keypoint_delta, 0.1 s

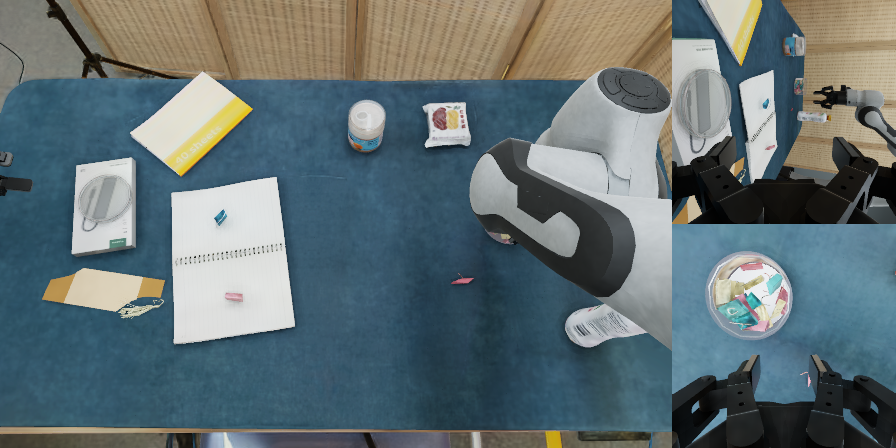R 280 695 280, -2 100 -3, 30 -2 -95, 44. L -525 667 357, 97 26 0, 26 -97 0, 85. Camera 824, -1 93 37, 100 1 0

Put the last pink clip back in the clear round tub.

R474503468511500507501502504 L500500500499504500501496500
